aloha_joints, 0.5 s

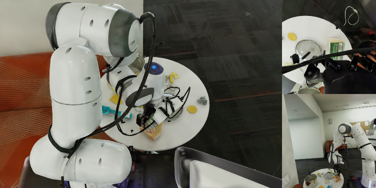R joints -7 24 -15 -149 38 171 -102, 355 -201 99, 0 0 -100, -67 74 -1, 88. Camera -302 -147 1125, 62 -1 -78, -2 -100 0
[-0.117, 0.421, -0.266, -2.604, 0.669, 2.981, -1.774, 1.00]

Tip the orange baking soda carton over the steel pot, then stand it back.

[-0.169, 0.466, -0.209, -2.582, 0.703, 3.013, -1.807, 1.00]
